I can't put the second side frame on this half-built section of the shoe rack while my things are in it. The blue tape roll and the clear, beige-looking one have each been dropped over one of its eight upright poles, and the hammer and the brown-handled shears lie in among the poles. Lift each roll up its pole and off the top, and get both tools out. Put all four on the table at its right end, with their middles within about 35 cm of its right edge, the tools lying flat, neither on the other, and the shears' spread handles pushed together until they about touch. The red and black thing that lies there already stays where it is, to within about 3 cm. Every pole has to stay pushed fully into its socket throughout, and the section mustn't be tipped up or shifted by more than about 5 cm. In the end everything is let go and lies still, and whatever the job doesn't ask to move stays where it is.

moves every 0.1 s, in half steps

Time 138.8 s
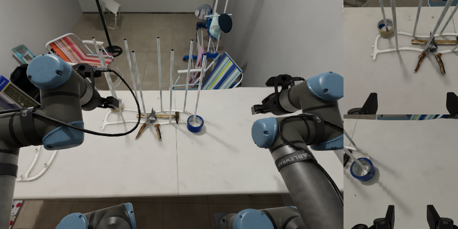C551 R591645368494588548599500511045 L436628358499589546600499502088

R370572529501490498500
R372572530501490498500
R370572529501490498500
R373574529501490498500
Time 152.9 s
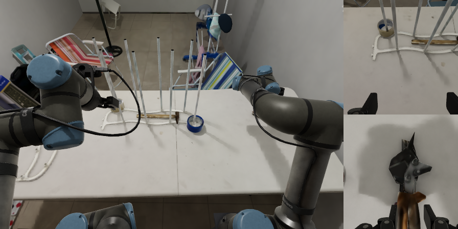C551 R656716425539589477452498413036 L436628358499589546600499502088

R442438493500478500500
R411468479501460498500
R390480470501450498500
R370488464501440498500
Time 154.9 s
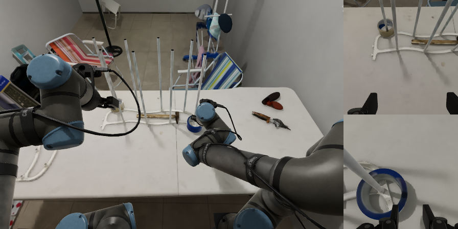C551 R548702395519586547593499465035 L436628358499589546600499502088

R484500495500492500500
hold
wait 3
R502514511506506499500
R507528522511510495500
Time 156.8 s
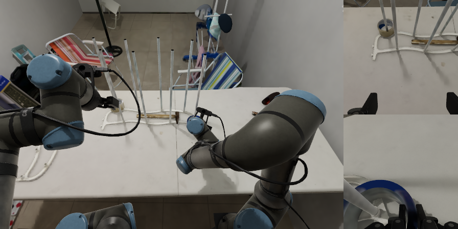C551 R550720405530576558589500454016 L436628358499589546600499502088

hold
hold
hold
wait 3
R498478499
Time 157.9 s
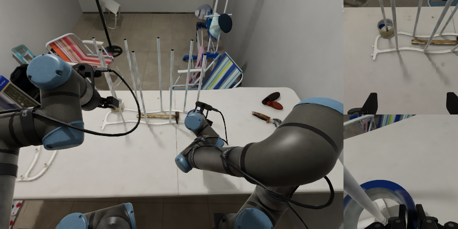C551 R549703405534571562588498453012 L436628358499589546600499502088

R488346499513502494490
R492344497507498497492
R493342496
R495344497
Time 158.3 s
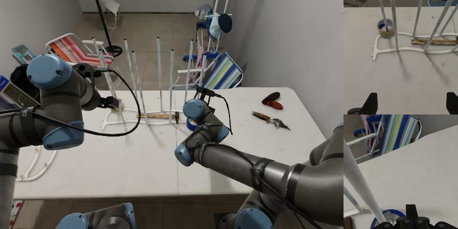C551 R548678405535568565589498453000 L436628358499589546600499502088

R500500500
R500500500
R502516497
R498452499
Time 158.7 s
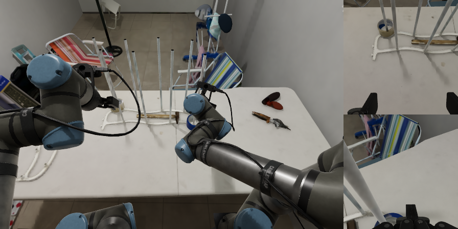C551 R548671405535568565589499454000 L436628358499589546600499502088

hold
hold
hold
R501516498498490499536
R505532496497482501536
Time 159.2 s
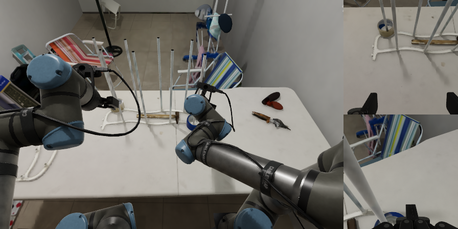C551 R548672405533568566590498457007 L436628358499589546600499502088

R509560494494466501535
R513574492494458501521
R515588491493450500508
R517592489493448500500
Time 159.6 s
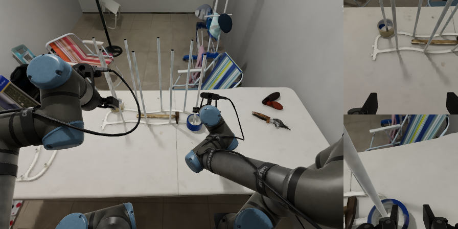C551 R550686403513571569599498483035 L436628358499589546600499502088

R516598487492446502500
R516598487492444502500
R514578490493456500500
R512558493496466499500
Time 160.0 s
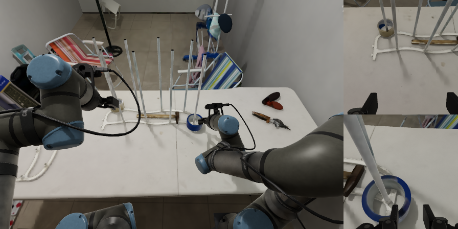C551 R552701401492574567599499513035 L436628358499589546600499502088

R505528496497484501500
R504514498497494501500
hold
hold
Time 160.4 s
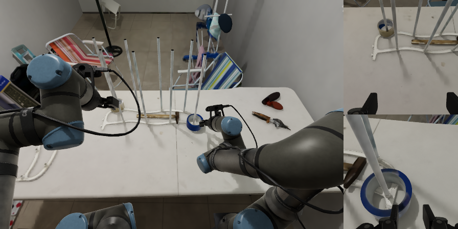C551 R553705401488575565598499520035 L436628358499589546600499502088

hold
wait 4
R498506511509498501500
R495512523515496503500
R494522534521492504500
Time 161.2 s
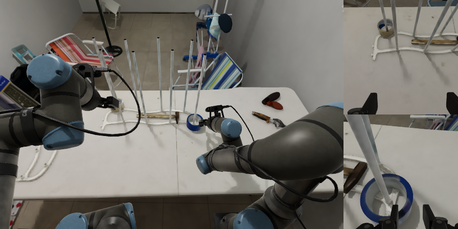C551 R552706403485570570598499521035 L436628358499589546600499502088

R495526540523490505500
R492530545526488508500
R492532545528488509500
R491538547526490508500
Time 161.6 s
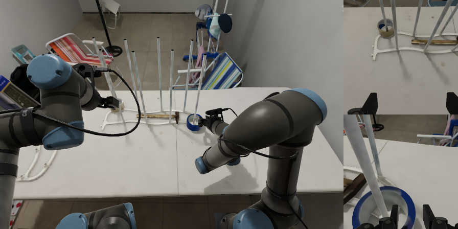C551 R550710411478559578596500527035 L436628358499589546600499502088

R491544549524492507500
R492540538517494504500
R495536526508496503500
R498518511500498500464
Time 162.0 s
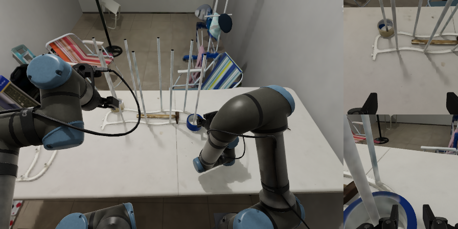C551 R549717418473548583595500531035 L436628358499589546600499502088

R499508504500500500464
R501502498500500500465
R501500498500500500482
R498502499500500500486
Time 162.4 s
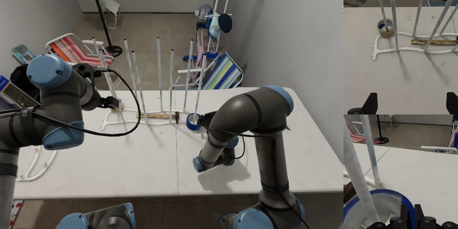C551 R549717419473548583595500531013 L436628358499589546600499502088

R500502500500500500486
R500502500500500500486
hold
hold
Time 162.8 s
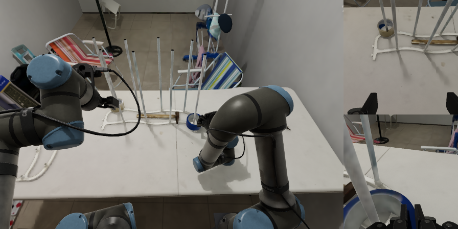C551 R549717419473548583595500531013 L436628358499589546600499502088

hold
hold
R501480498
R501456498
R501408496
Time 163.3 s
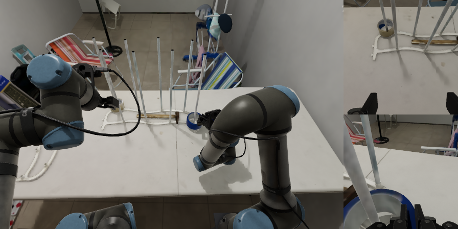C551 R549713418473549583595500531013 L436628358499589546600499502088

R499380494504498501490
R500354493
R497352493
R499348494
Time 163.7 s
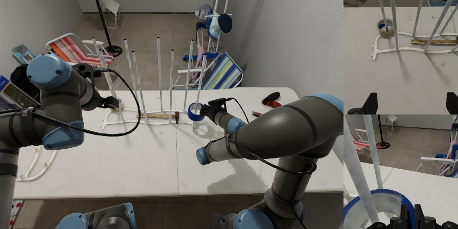C551 R549688417472548583595500532013 L436628358499589546600499502088

R496348495
R497346498
R495346497
R497352498
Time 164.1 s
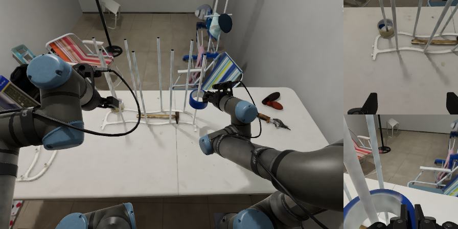C551 R549663416472548583595499532013 L436628358499589546600499502088

R496356495
R497388498
R497414498
R498460499
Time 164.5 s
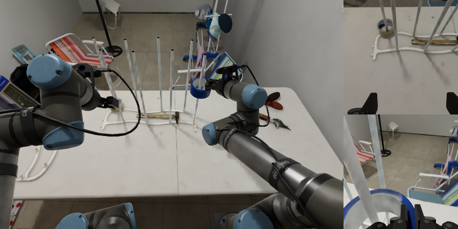C551 R548643416472548583595499532013 L436628358499589546600499502088

R500480500
hold
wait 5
R500476500
R500452500
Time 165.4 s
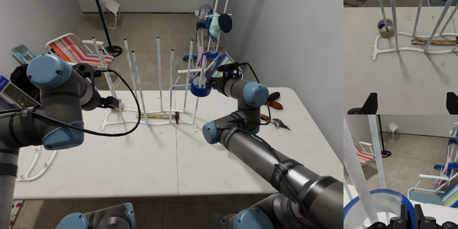C551 R548638416472547584595500532013 L436628358499589546600499502088

R499406497
R498378496
R497354493
R494352494
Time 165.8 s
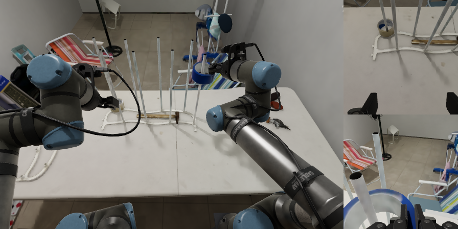C551 R548616415472547584595499532013 L436628358499589546600499502088

R496348492
R496348495
R504360491501500503490
R509372489
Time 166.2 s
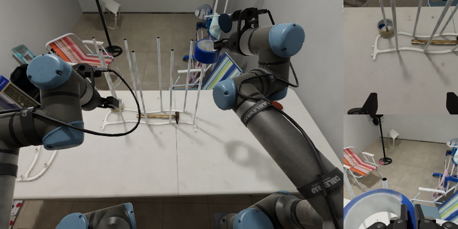C551 R548589414471547584595500532012 L436628358499589546600499502088

R535406475
R557432468501502503490
R597474451
R617494443501504506490
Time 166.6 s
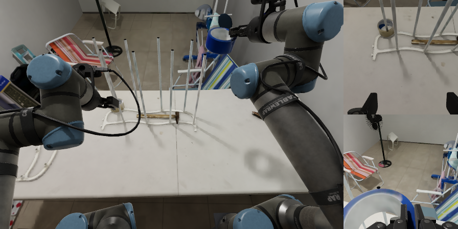C551 R560578408471546584595502531012 L436628358499589546600499502088

R633524437502506504490
R632536439502508504490
R627556442501508503490
R622568446501508503490
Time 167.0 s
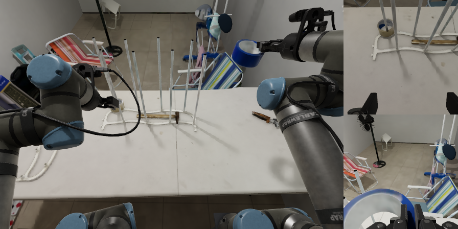C551 R584586397474545586596504527012 L436628358499589546600499502088

R613586452500510500490
R609594455498512499490
R605600457498512499490
R605600457498510499490
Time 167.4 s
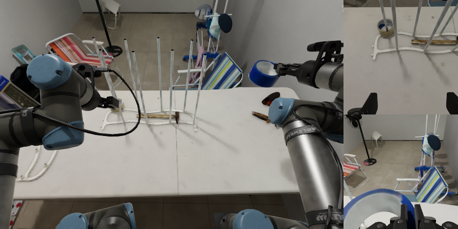C551 R604603389481545587598504520012 L436628358499589546600499502088

R605602457500510500490
R604602459498512499490
R604602459498512499490
R604600459498512499490
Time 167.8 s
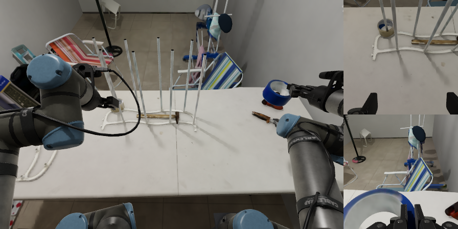C551 R624622381487546588599503512012 L436628358499589546600499502088

R605602457498510499490
R604602456498510499490
R605602457498510499490
R604602459500512500490
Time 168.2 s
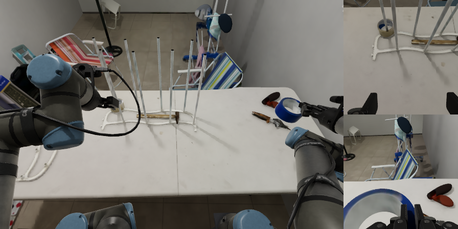C551 R643641373494547588600503506012 L436628358499589546600499502088

R604602459498512499490
R602602457498512499490
R604602456498512499490
R604604456500512500490
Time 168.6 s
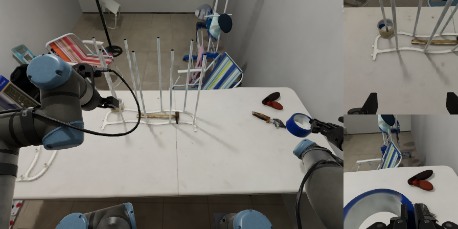C551 R663659365501547588600502498012 L436628358499589546600499502088

R605604457498510499490
R604602459498510499490
R604600459498510499490
R604600459500512500490
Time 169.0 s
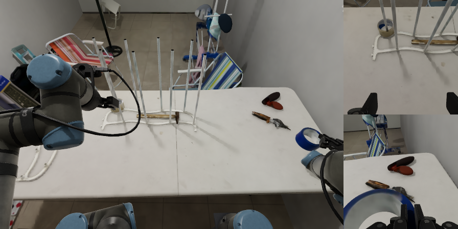C551 R682678357507548588600502491012 L436628358499589546600499502088

R605600457498512499490
R605600457498512499490
R604600459498510499490
R604602459501510498490
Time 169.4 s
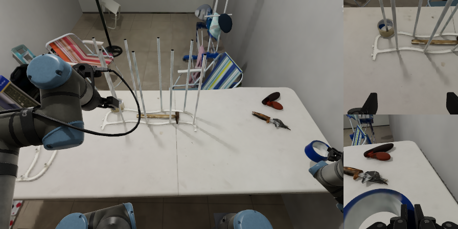C551 R699694350513548586599501484012 L436628358499589546600499502088

R587600466501508498490
R569598471498508499490
R536582485
R517572492
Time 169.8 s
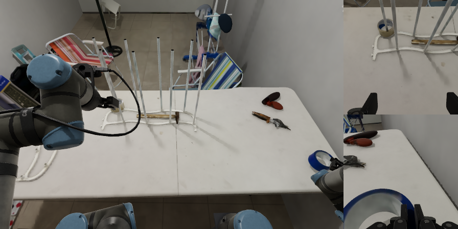C551 R713714345518549585598500479012 L436628358499589546600499502088

R503548499
R503534499
R500514500
R500506500
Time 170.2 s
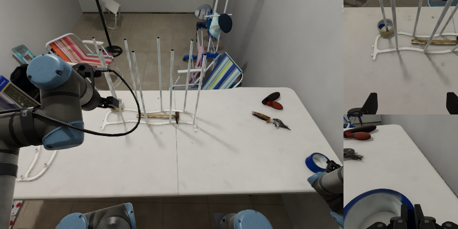C551 R713719345518549585598500479012 L436628358499589546600499502088

hold
hold
R500500500502500501516
R500500500502500501516
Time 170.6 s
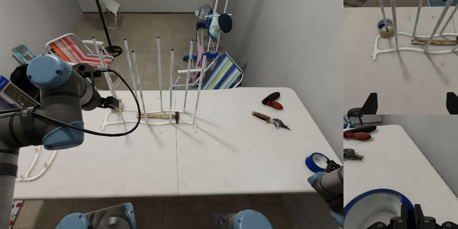C551 R713719345518548586598500479016 L436628358499589546600499502088

R500500500500500500516
R500500500500500500507
R496480488
R494458477
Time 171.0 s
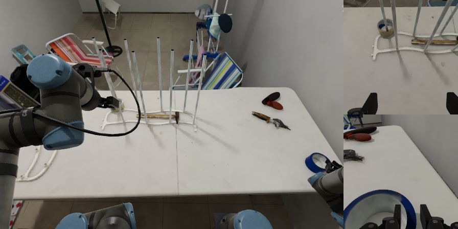C551 R713719345518548586598501480028 L436628358499589546600499502088

R489432466
R485422468
R462440492496498499505
R445466514494496498505
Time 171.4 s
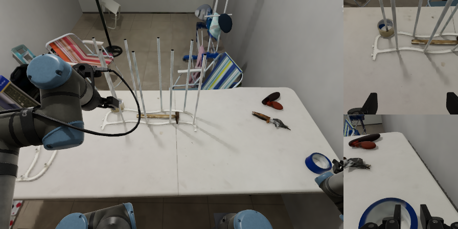C551 R708706340517549585598500480030 L436628358499589546600499502088

R411498547491494499505
R392508563488494499500
R371516575487494501500
R369516574488494499500
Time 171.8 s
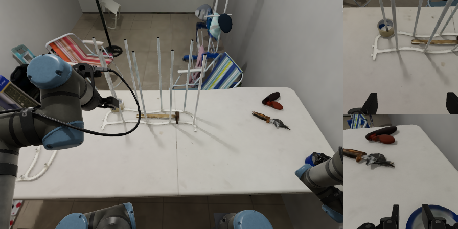C551 R688707351514555582599499484033 L436628358499589546600499502088

R366516572490494501500
R365514569491492499500
R362512564491494499500
R360512563491494499500
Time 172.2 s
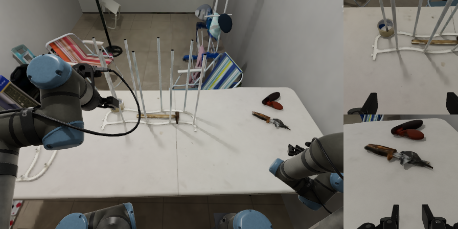C551 R663710364511560579599498488033 L436628358499589546600499502088

R358510559493496500500
R358508555493496500500
R356508551494496501500
R355506548494496501500
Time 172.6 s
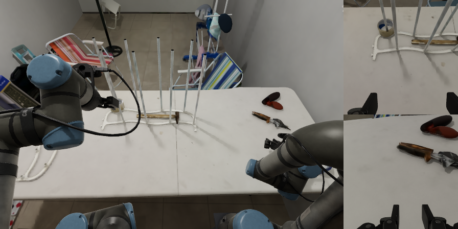C551 R636712374509564576600497491033 L436628358499589546600499502088

R355504545
R353502542497496501500
R352502539
R351502536
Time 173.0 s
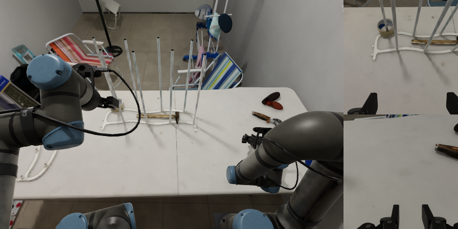C551 R609713382507566575600498493033 L436628358499589546600499502088

R351500533498500499500
R349500532
R350500530497498501500
R350502530
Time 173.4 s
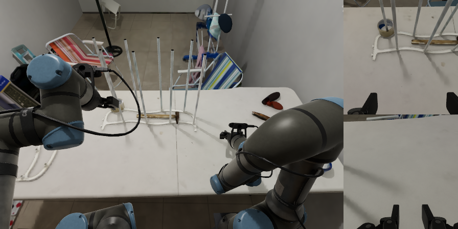C551 R581713388507567574600497494033 L436628358499589546600499502088

R350500530
R349500532
R349498532500498500500
R349498532
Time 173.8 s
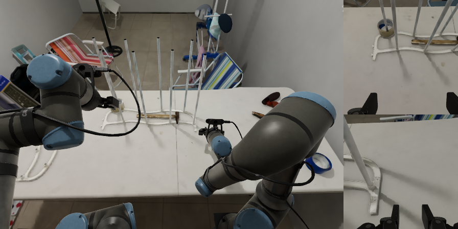C551 R554713394506567574600497494033 L436628358499589546600499502087

R349500532
R351502533499498502500
R355502531
R359502529
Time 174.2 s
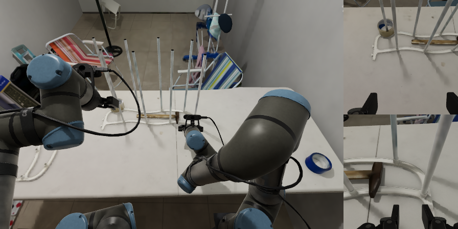C551 R526713400504567574600498496033 L436628358499589546600499502087

R389502523
R419502518
R461502508
R484500502
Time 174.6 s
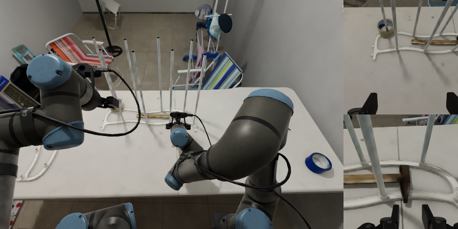C551 R513713403504567574600498496033 L436628358499589546600499502087

hold
hold
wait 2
R499506509503498499500 L490514515501508498460
R501510517506498499500 L480526530501518498460
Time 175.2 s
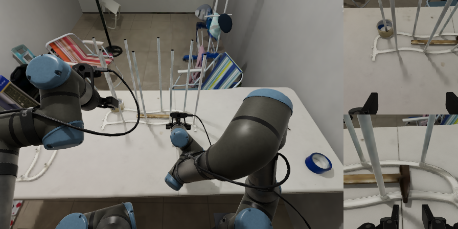C551 R513714403504566575600498496033 L435629360501588547600499499078

R501518534512500501500 L461550558501534496460
R502522544517502499500 L453564574501542496465
R502530552519500500500 L442578591502550494480
R503532550518500498500 L441580593503552495489
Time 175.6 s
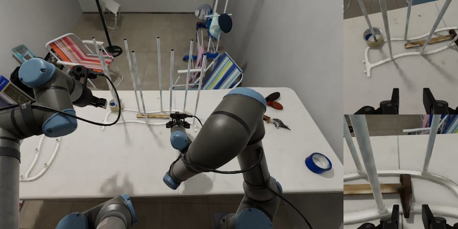C551 R513718411504558581600498496033 L427641374517588545596496472035

R504534541513500499500 L436584597502556494500
R504532534508500498500 L436586597502556494500
R503530524 L437584602502556494500
R501528520 L439586603503554492500
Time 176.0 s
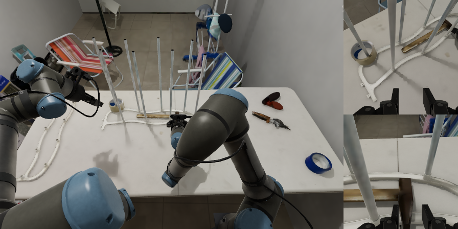C551 R513724417504554584600498496033 L415657392535586537580493440035

R503522509 L441586607502550494500
R508516506 L444588607502546494500
R513508499 L450588611501540496500
R516506498 L455588612502536494500
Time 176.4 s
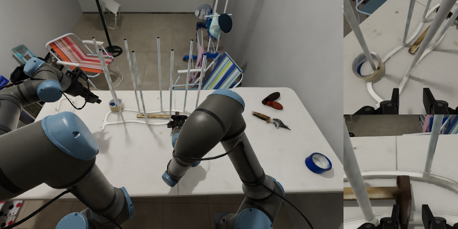C551 R514726418504554584600498496033 L406671410546585527561492421035

R518502495 L461588613501530496500
R518502495 L464588613499528494500
R516502494 L469590616499524494500
R515500496 L472590618499520494500
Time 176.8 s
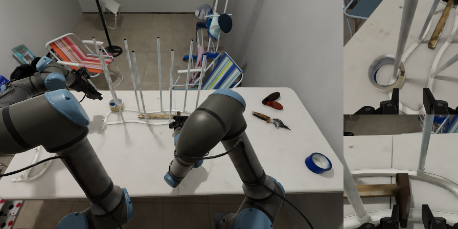C551 R517726417504554584600498496033 L398689434554583517544490411035

R517500497 L479586615501514496500
R517498497 L483582613498510496500
R515498496 L488564588499508497500
R515498496 L490550565
